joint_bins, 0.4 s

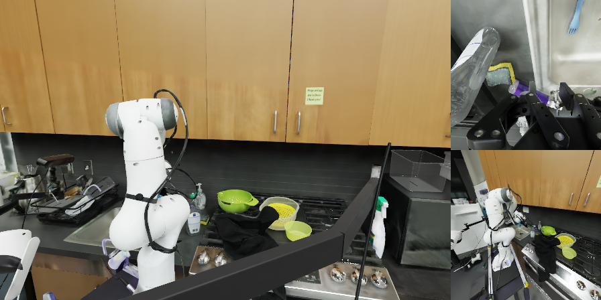R joints 82 8 -42 -141 -59 161 86, 431 340 282, 50 -2 -86, -12 99 -10, 39. Camera -487 -521 861, 85 48 -22, 49 -87 0

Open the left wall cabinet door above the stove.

109 54 139 115 105 73 110 116
